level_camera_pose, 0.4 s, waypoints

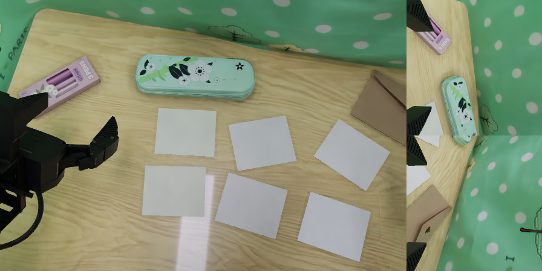R 357 615 181, -17 57 80, 98 0 21, 108. L -189 644 248, 26 62 74, 94 2 -35, 108. Camera 766, 0 96 30, 100 0 0
R589654295483557580598500521108 L453661312526562574594502465108

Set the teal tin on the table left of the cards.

R572658294457553573587503549108 L466665321545569556570512429108
